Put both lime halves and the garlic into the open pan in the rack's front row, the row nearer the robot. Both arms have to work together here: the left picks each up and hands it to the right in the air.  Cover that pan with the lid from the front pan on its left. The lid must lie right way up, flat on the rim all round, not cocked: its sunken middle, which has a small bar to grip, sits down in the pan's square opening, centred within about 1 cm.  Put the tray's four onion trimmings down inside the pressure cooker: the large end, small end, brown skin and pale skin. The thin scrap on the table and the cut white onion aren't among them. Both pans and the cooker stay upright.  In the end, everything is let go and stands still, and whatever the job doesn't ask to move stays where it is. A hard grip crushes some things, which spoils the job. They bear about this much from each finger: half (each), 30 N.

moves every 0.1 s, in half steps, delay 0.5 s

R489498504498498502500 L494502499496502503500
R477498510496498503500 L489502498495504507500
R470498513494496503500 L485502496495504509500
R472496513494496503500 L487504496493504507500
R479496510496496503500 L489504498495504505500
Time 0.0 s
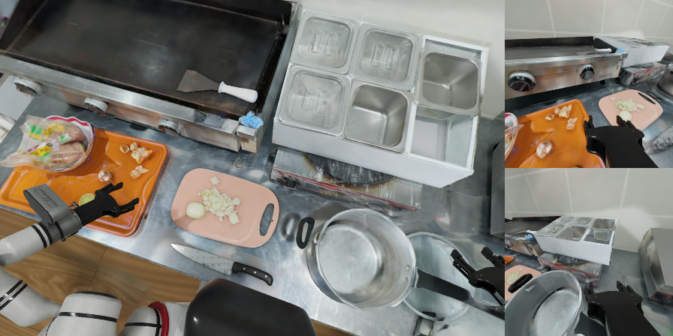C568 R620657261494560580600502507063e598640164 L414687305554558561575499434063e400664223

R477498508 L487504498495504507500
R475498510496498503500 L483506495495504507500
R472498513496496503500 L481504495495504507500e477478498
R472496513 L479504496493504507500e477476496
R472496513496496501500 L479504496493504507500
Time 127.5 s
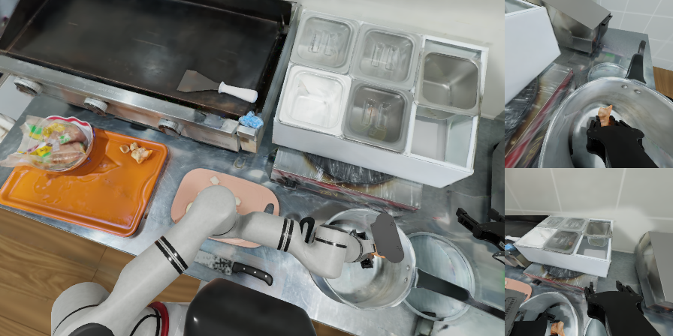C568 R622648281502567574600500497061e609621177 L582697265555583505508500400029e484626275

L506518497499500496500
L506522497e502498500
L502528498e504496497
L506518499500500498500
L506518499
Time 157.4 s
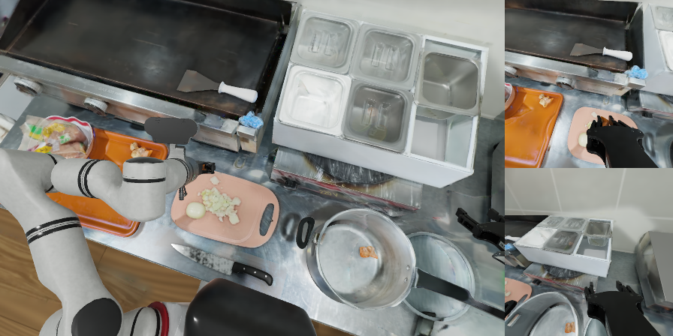C568 R622648281502567574600500497061e609621177 L469667318507589544599498489022e412605290

L530496487500512498500
L528496487500512500500
L530496485500510500500
L519498491500506500500
L517498491498506500500
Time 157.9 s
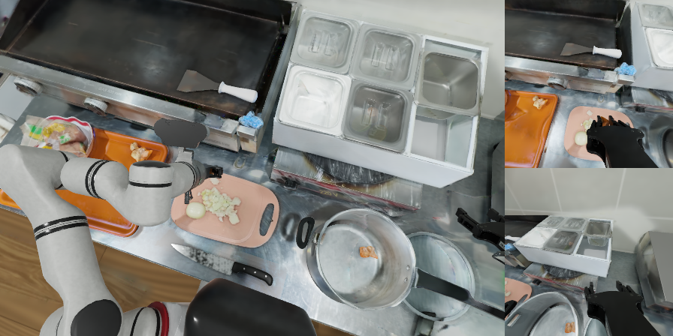C568 R622648281502567574600500497061e609621177 L474666315511590543598497482022e416605292

L522498488498508500500
L530498487500510498500
L530498487500512498500
L530498487500512500500
L530498487500510500500
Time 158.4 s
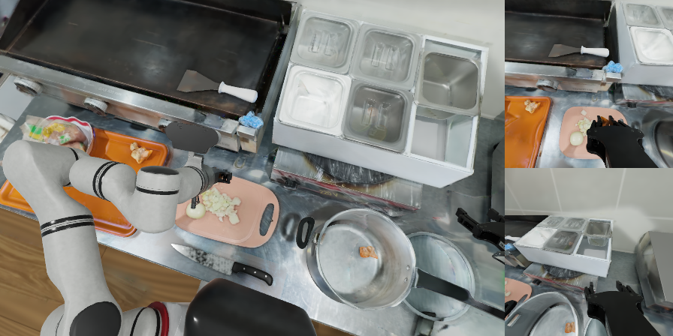C568 R622648281502567574600500497061e609621177 L480665312514589542597497474022e420605293

L530498487500510500500
L528496487500510498500
L519498493500506498500
L519498493500506500500
L527498489500510500500
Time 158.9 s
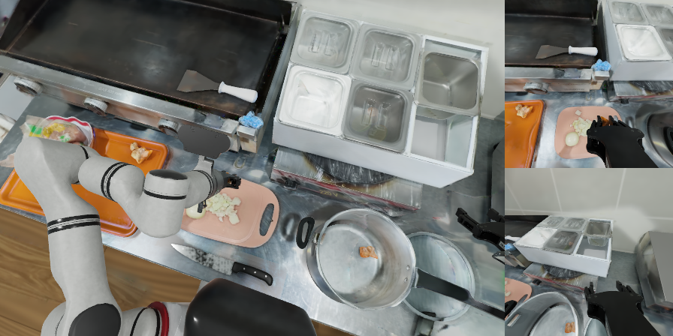C568 R622648281502567574600500497061e609621177 L487665309518590541594496466022e424605294

L531498489500512500500
L529498489500510500500
L530498487500510498500
L530498487500510498500
L531498489500510500500
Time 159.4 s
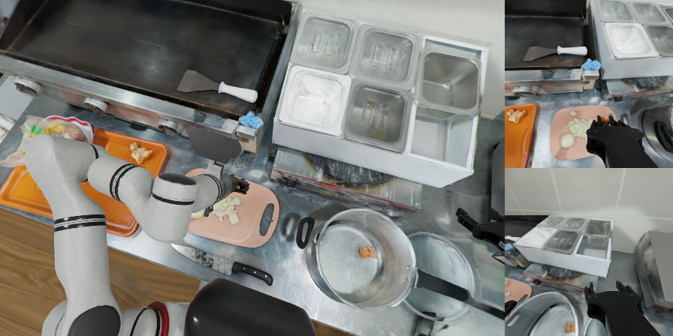C568 R622648281502567574600500497061e609621177 L492665306521590539591496460022e428605295

L531498489500510500500e527510503
L530498487500510500500e525510504
L530500487500510500500
L531500489500512500500
L530500487500512500500
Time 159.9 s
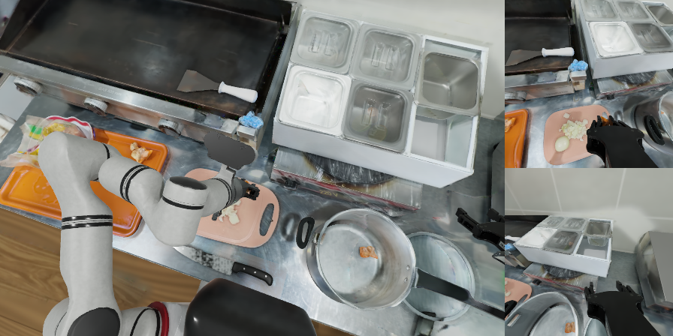C568 R622648281502567574600500497061e609621177 L499664303525589537587495452022e433605295

L528500487500510500500
L530500487500510500500
L531498489500510498500
L529498489500510498500
L527500489500510500500
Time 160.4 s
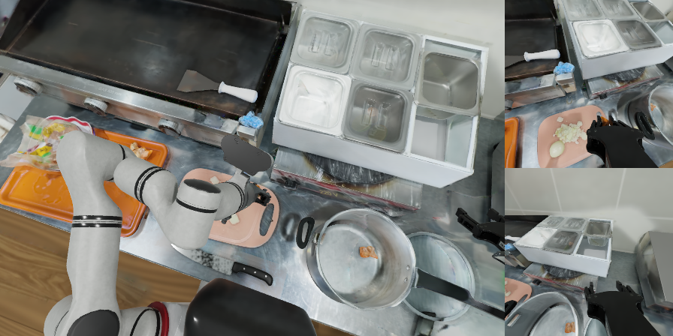C568 R622648281502567574600500497061e609621177 L506664300528590534583496444022e439606296

L529500489502512502500
L531500489502512500500
L531500489500510500500
L531500489500510500500
L530500487500512500500
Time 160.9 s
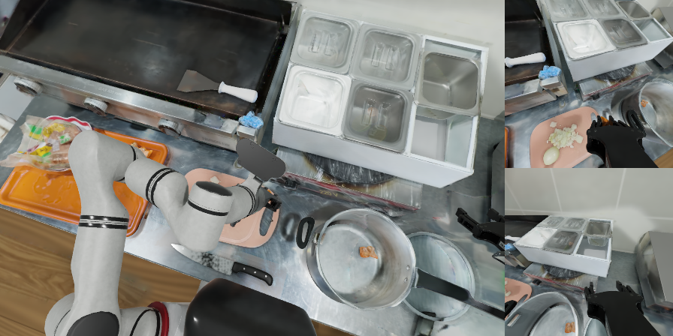C568 R622648281502567574600500497061e609621177 L512664297531589532577495437022e443606296

L530500487500512500500
L523500492500508500500
L525500492500508502500
L527502489500510502500e526510496
L530502487500512500500e526512496
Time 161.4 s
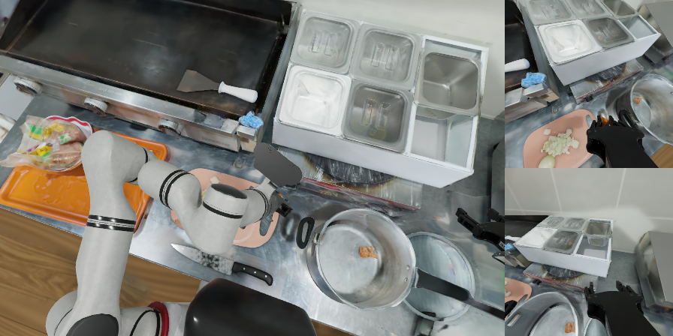C568 R622648281502567574600500497061e609621177 L519665294534589529571496429022e448607295

L528502487500510500500
L531500489500510500500
L531500489500512502500
L531500489500512502500
L521500490500508500500
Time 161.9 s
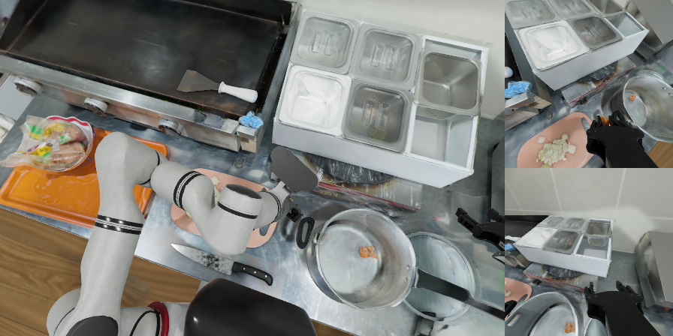C568 R622648281502567574600500497061e609621177 L526665291535590526564497423022e453607294

L521502490500508500500
L525504492500510502500
L529504489500510502500
L528504487500512500500
L530504487500512500500
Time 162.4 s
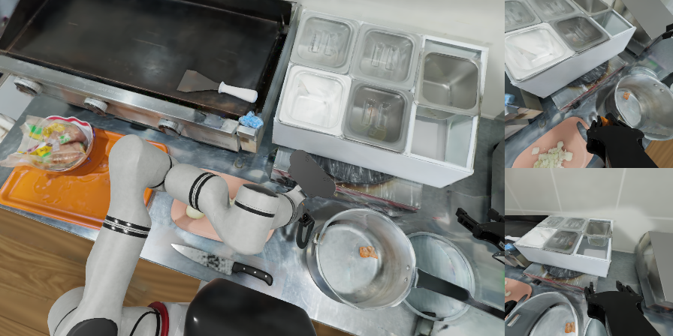C568 R622648281502567574600500497061e609621177 L532665288537590523557497418022e458608293

L529504489500510502500
L528502487502512502500
L528504487502512500500
L528506487500512500500
L528506487500512502500
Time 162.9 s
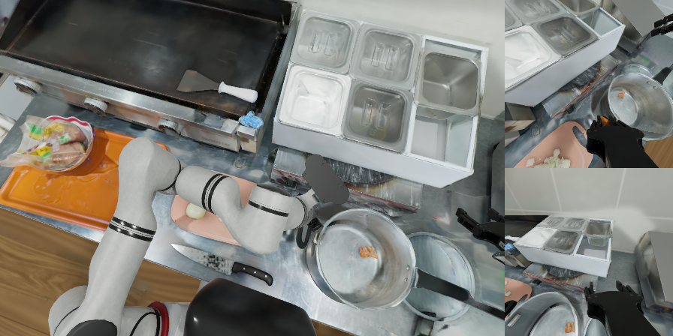C568 R622648281502567574600500497061e609621177 L538666286538590519549498413022e462608292

L528506485500510502500
L528508485500512500500
L526508485500512500500
L524506488500510500500
L526508485500512500500
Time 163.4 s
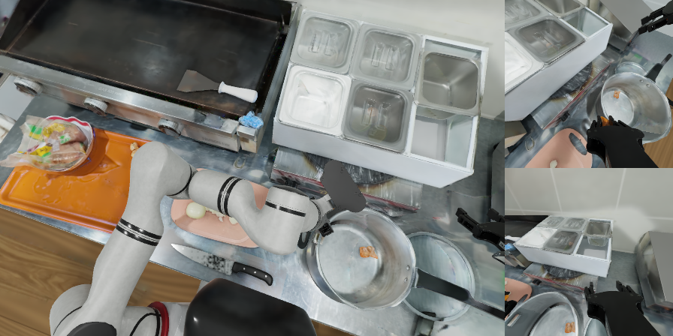C568 R622648281502567574600500497061e609621177 L545667283539591516540499408022e467609290

L526510485500512500500
L524512486500510500500
L524512486502510500500
L526512485502512500500e520516486
L526510483500512500500e520516486
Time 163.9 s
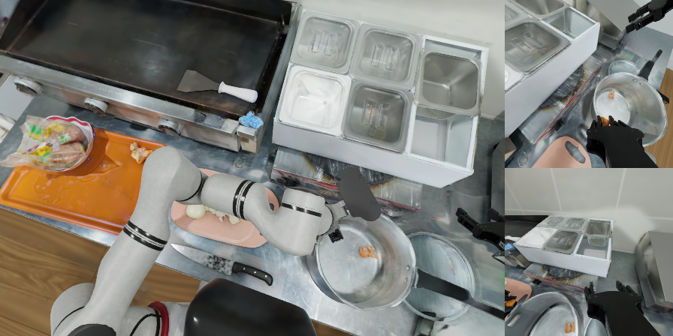C568 R622648281502567574600500497061e609621177 L551669279540591512530500405022e471609287

L524510484500510500500
L517506491500506500500
L515508491500506500500
L518512487500510498500
L521516482500512498500
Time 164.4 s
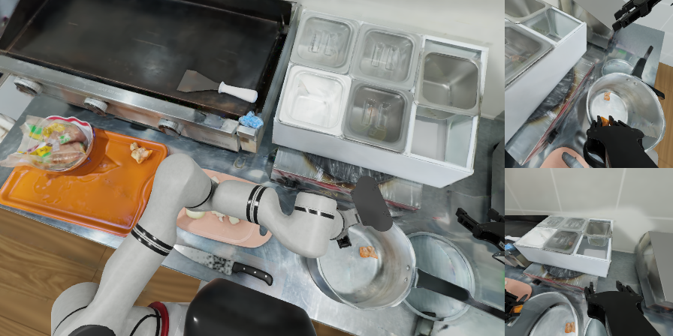C568 R622648281502567574600500497061e609621177 L557672276542591509520500402022e475612285

L522518484500510498500
L520516484500510498500
L522516484502510498500
L522516484502510498500
L518514485500508500500
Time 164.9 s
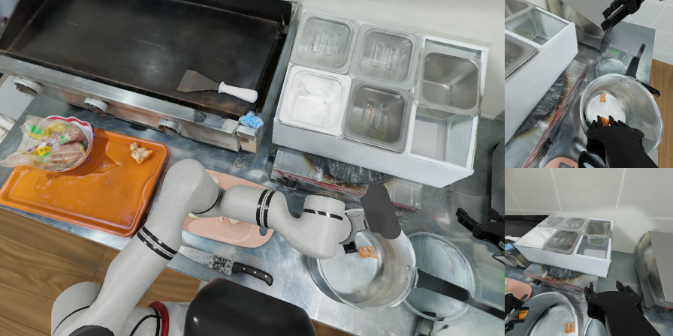C568 R622648281502567574600500497061e609621177 L562674272543590505512500401022e478614283

L514514487500508498500
L515516483500510498500
L515520483500510498500
L517520483500508498500
L518520485499508496500
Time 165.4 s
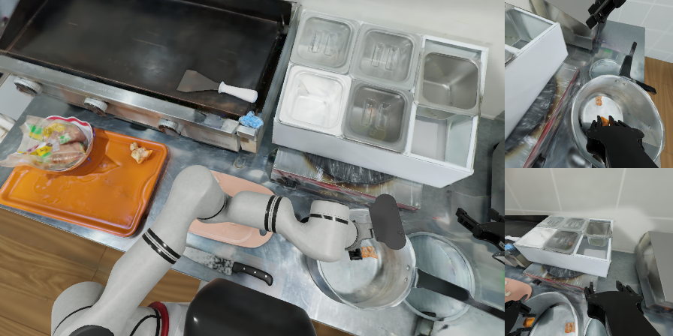C568 R622648281502567574600500497061e609621177 L567678268545589502504500400022e480616281

L518520485499510496500
L516520485500510498500
L516520485500508498500
L515520483500508498500
L515522483499510496500
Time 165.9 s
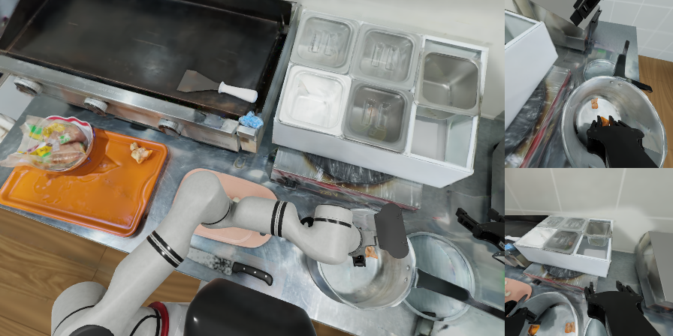C568 R622648281502567574600500497061e609621177 L571682264547588498496500400022e482619279

L513524483499510496500
L514524485499508496500e504502497
L514522485500508498500e503498495
L514518487499508496500
L515520483499508496500
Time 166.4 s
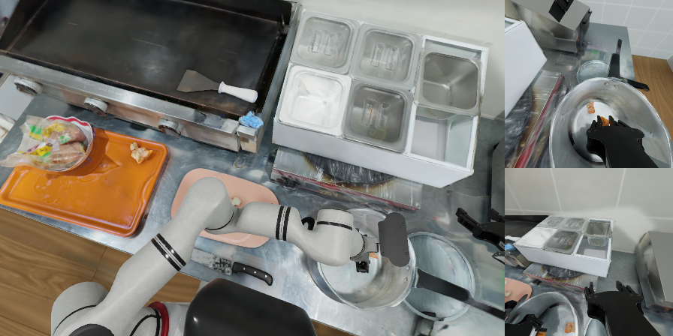C568 R622648281502567574600500497061e609621177 L575686260549587493487500401022e483622277

L513524482498508498500
L511524484497508496500
L511524484499508496500
L510526486499508496500e503504495
L510526486499508496500e503500495
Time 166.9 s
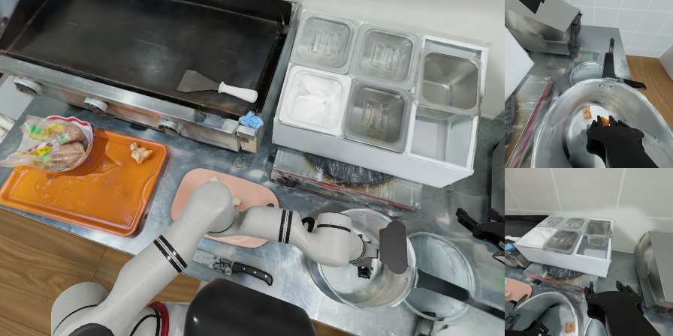C568 R622648281502567574600500497061e609621177 L579692256551585489479500402022e484625276

L510522488499508496500
L512524488499508496500
L509526484497508496500
L509526484497508496500
L508526488497506496500
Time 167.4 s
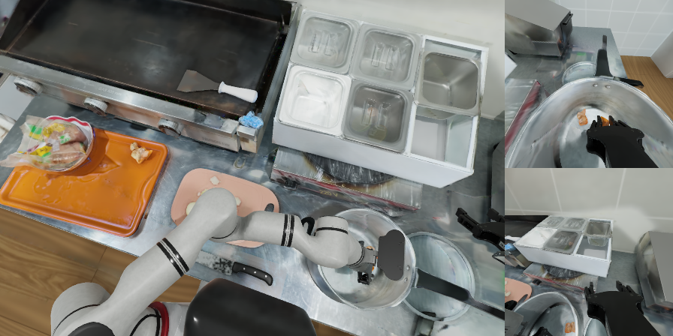C568 R622648281502567574600500497061e609621177 L581698252553583484472499404022e485628274

L507526491498504498500e503504493
L505524495498504498500e503500495
L504520497
L503520495500502498500
L501520496500504498500
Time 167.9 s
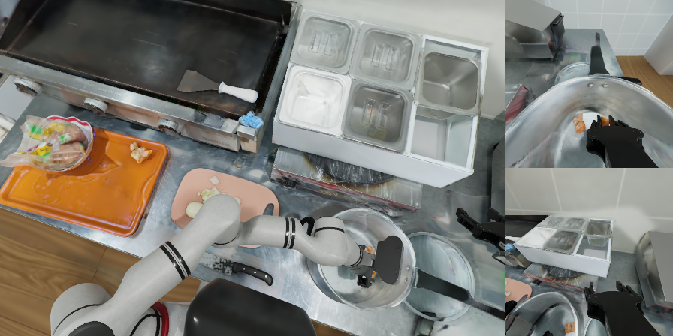C568 R622648281502567574600500497061e609621177 L584704249555581479464500407022e486632272

L502518498
L502514498498502498500
L503512495
L502512498500502498500e504494497
L502510498e504492499
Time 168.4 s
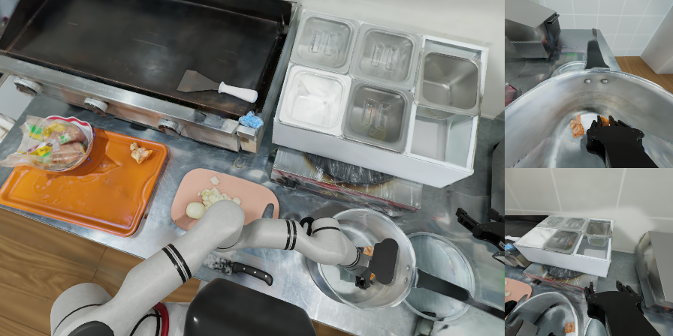C568 R622648281502567574600500497061e609621177 L585709247555580477461500408022e486633270

L503508504
L505506503
L502508498
L502508500
L500510502
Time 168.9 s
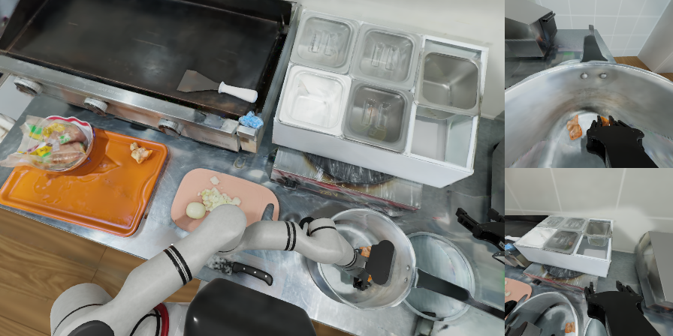C568 R622648281502567574600500497061e609621177 L585713246555579474458500409022e487635269

L500510500
L500512500
L502512500e505494495
L502510500e507492495
L503504504
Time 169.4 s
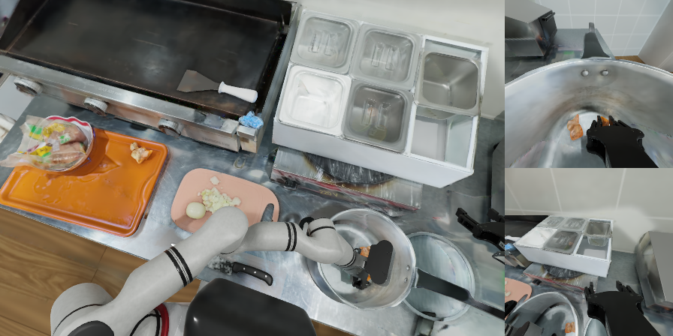C568 R622648281502567574600500497061e609621177 L585715246556579475458500409022e487635268

L501502506
hold
L501500504
L501500508
L501500506
